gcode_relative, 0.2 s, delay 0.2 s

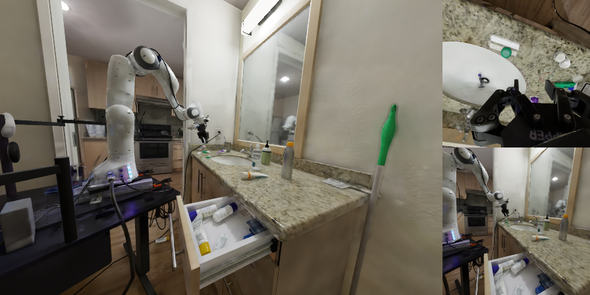R 60 588 129, 8 30 -95, -98 18 -3, 55. Camera 829 -219 232, -58 80 -13, 80 59 5

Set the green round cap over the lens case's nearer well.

G91 G1 X16.0 Y-4.8 Z-9.9 A-4.4 B-0.2 C10.9 S55.7
